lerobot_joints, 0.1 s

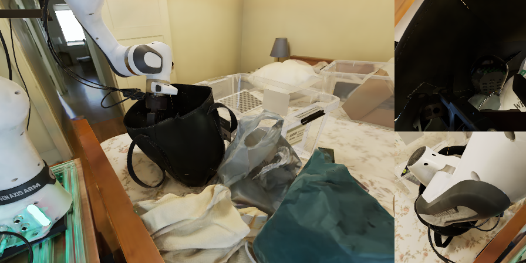R joints 40 14 -23 -138 -5 126 57, 380 76 152, -33 -27 -90, 52 75 -41, 73. Camera 195 -548 545, 45 74 -51, 84 -54 -4
{"j1.pos": 39.6, "j2.pos": 13.6, "j3.pos": -22.6, "j4.pos": -137.8, "j5.pos": -5.2, "j6.pos": 125.6, "j7.pos": 56.5, "grip.pos": 84}

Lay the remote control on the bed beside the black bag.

{"j1.pos": 38.3, "j2.pos": 15.5, "j3.pos": -21.6, "j4.pos": -135.6, "j5.pos": -3.6, "j6.pos": 127.2, "j7.pos": 55.6, "grip.pos": 84}
